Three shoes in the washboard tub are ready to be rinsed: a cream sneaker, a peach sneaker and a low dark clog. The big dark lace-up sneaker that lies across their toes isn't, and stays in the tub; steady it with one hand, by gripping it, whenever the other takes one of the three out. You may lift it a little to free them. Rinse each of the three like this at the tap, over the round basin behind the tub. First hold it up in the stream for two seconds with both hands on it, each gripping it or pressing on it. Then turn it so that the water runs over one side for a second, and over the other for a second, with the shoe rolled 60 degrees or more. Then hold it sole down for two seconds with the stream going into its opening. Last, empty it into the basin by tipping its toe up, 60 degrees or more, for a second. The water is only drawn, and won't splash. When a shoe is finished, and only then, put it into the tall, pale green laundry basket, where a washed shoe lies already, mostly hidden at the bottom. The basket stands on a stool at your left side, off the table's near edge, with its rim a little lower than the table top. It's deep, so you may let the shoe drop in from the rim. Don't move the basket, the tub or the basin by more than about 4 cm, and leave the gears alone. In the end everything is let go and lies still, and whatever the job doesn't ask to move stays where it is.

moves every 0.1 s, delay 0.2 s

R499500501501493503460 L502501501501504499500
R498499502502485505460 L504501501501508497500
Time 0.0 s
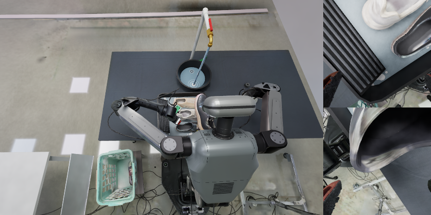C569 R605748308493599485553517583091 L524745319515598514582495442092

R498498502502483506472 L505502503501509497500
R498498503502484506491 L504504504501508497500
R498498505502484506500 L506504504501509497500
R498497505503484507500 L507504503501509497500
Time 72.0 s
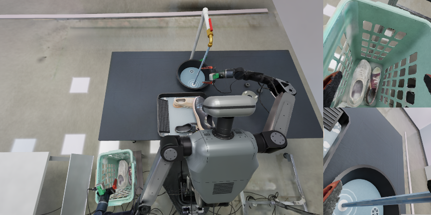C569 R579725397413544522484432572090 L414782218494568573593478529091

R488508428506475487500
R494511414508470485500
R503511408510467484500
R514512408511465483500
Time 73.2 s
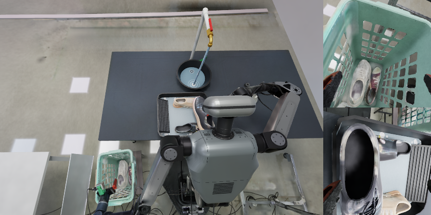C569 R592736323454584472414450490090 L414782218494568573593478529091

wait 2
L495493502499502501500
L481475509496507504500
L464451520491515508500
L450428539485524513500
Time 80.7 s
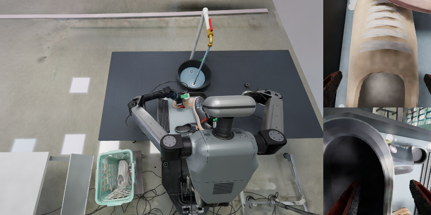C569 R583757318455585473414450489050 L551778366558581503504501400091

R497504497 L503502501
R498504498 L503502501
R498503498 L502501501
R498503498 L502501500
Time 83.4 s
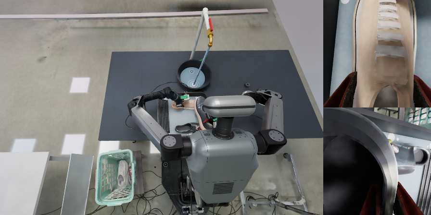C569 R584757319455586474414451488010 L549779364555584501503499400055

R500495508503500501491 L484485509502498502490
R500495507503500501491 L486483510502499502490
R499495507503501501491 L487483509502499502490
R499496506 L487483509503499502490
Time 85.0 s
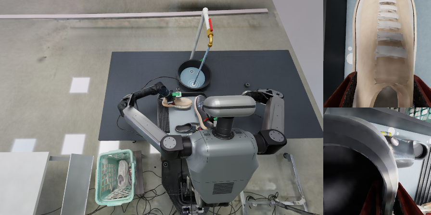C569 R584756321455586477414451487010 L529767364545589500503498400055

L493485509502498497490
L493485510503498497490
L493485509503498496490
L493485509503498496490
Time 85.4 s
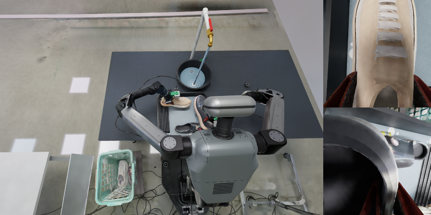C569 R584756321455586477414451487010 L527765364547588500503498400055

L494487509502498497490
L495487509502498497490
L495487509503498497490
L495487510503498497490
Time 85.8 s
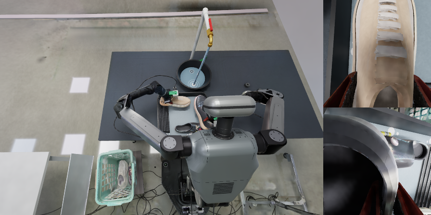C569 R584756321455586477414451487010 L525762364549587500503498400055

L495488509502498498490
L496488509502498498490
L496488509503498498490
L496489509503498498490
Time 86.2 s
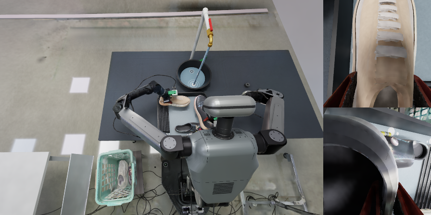C569 R584756321455586477414451487010 L524761364551586500503498400055

L497489509502499498490
L498489508502499497490
L497490509503498498490
L497490509503498498490
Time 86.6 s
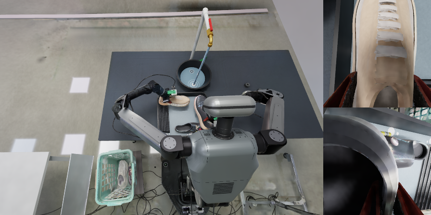C569 R584756321455586477414451487010 L523760364552586500503498400055

L497489508502498498490
L498489508502498497490
L498489509503498498490
L497489509503498498490
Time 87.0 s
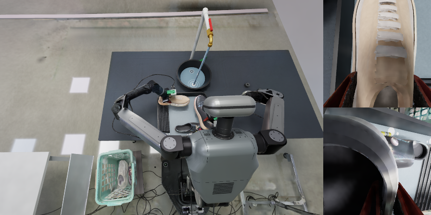C569 R584756321455586477414451487010 L522759364552585500503498400055

L497489509502498498490
L497489509502498498490
L497490509503498498490
L497490509503498498490
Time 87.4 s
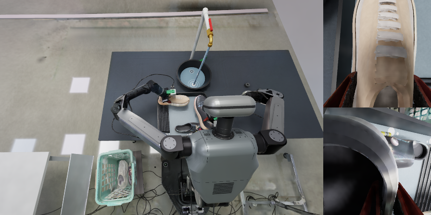C569 R584756321455586477414451487010 L522758364553585500503498400055

L498490508502498498490
L499491508502498498490
L499491509502498498490
L499492509502498499490
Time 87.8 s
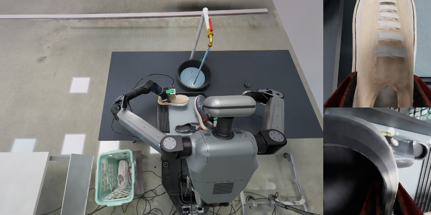C569 R584756321455586477414451487010 L521758365554584500503498400055

L499492508503498499490
L499493507
L499496503
L500498501
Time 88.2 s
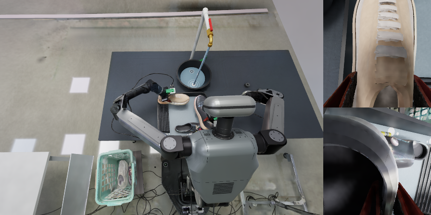C569 R584756321455586477414451487010 L521756366554584502504500400055

hold
hold
L506500508502500500490
L520499530508500501490
L542496558516501501490
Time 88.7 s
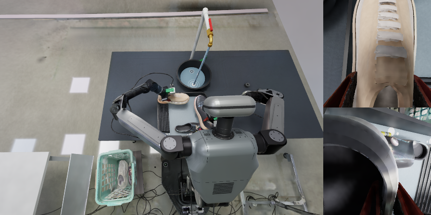C569 R584756321455586477414451487010 L521756367554584503504501400055

L569487576523503500490
L591478580526506499490
L605469571527508497490
L607464557525509496490
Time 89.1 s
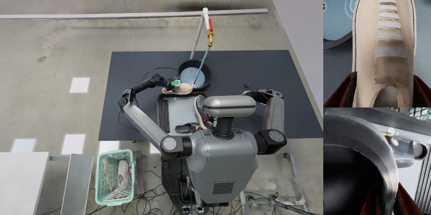C569 R584756321455586477414451487010 L533754391551582524507524403055

L595465538520509496490
L567475520513506498490
L535487506506504499490
L511495502503502500490
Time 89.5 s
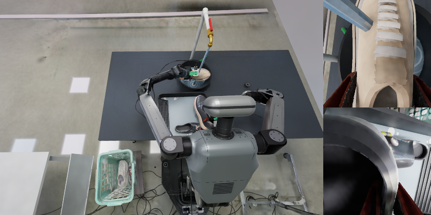C569 R584756321455586477414451487010 L567743412557570542501551414055

L500498505
L499498505
L500498503
L500497503
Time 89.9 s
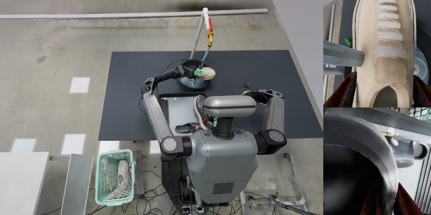C569 R584756321455586477414451487010 L572741413558569543500553415055

L500498502
L501498502
L501498501
L500499501
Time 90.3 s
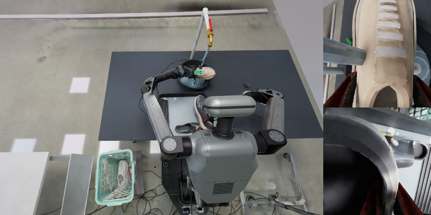C569 R584756321455586477414451487010 L572741413558569544500554416055

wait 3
R497503501498499500491
R494506501497499499491
R493509501495499499491
R492510499495498499491
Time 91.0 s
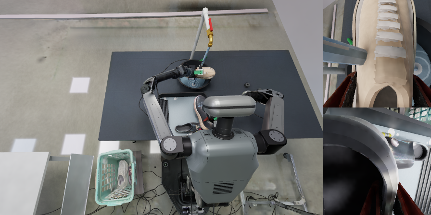C569 R584756321455586476414451487010 L572741414558568544499554416055

R494511498494499498491
R495511499494498498491
R497507499496499499536
R498504499498500500536
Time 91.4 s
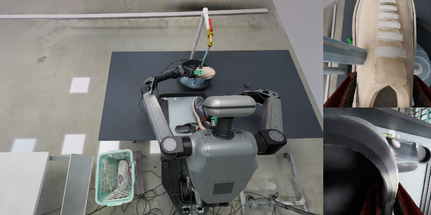C569 R582760321457585469413452489010 L572741414558568544499554416055

R500503497498500499527
R502504498499500498508
R501503498
R501503498
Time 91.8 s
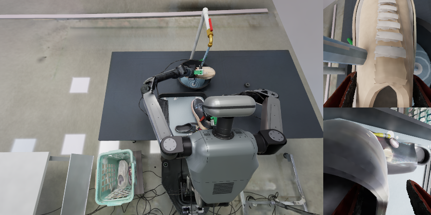C569 R581760321457584468413451488044 L572741414558568544499554416055

R501502499
R504497502
R506491504
R507487506
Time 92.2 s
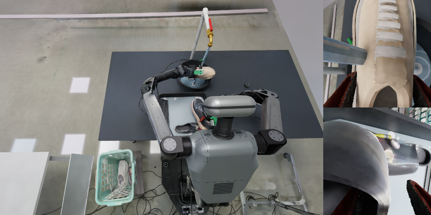C569 R581761321458584467413452488044 L572741414558568544499554416055

R508486508
R507486507
R507486507
R507485507
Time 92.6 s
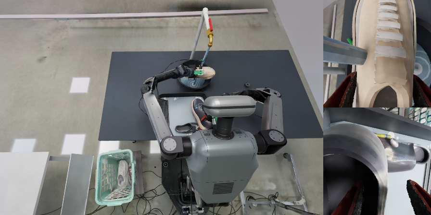C569 R583757322458584466413453489044 L572741414558568544499554416055

R508485507
R508485507501500501540
R508485507501500501540
R508485506501500500533
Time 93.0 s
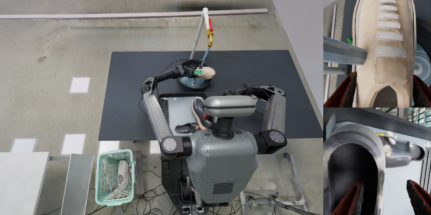C569 R586752324458584466413452489051 L572741414558568544499554416055

R507485506501500500515
R507485506501500500505
R507485505
R507485505
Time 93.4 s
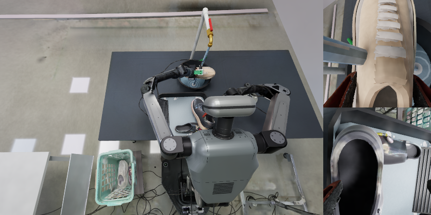C569 R588747326458584466413452489090 L572741414558568544499554416055

R507485505
R507484504
R507484503
R504490503
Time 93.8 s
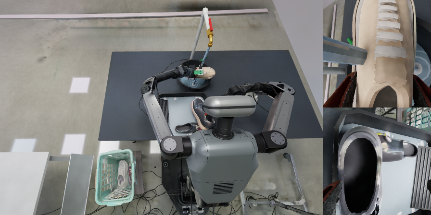C569 R590742327458584466413452489090 L572741414558568544499554416055

R502495502
R501498501
hold
hold
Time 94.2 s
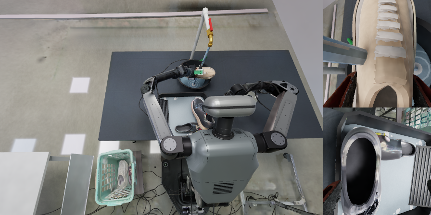C569 R592739328458584466413452489090 L572741414558568544499554416055

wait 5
R497499507499505501500
R489498527495518503500
R482496556491534507500
R484495585488546510500
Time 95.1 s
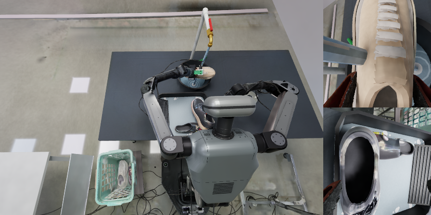C569 R590738330455583468413451494090 L572741414558568544499554416055

R495494606486553513500
R511493617486555515500
R528492617487553517500
R540493605490547516500
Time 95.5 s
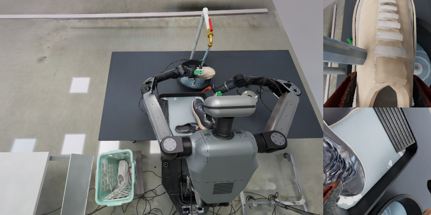C569 R584733365428569493440443556090 L572741414558568544499554416055

R542495582493536513500
R530499549496521508500
R514502519498509503500
R504504503
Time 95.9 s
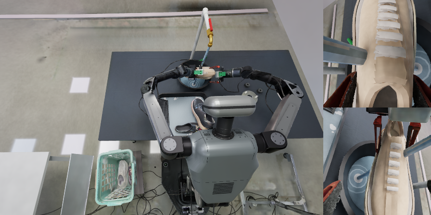C569 R597729403422554530495445584090 L572741414558568544499554416055

R500504499
R500504499
R500504499
R500504499
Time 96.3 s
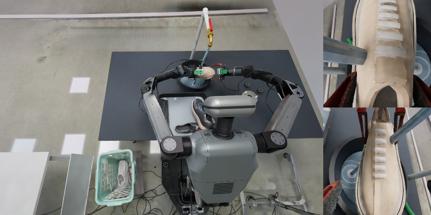C569 R599729406422553534500446584090 L572741414558568544499554416055

R500502499
hold
hold
hold
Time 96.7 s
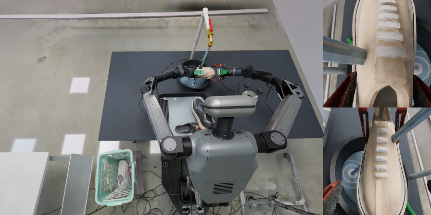C569 R599730406422553534500447585090 L572741414558568544499554416055

R496504503499499501500
R492507506498499501500
R489509507497499501500
R486509506498498501500
R486509506498498501500
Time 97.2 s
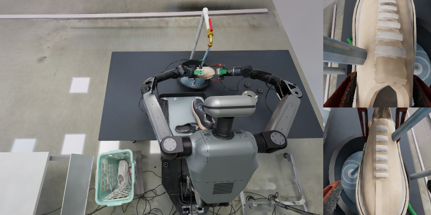C569 R598731407422553533500448585090 L572741414558568544499554416055

R486509505498498501500
R485508505
R486508504498499501500
R490505502
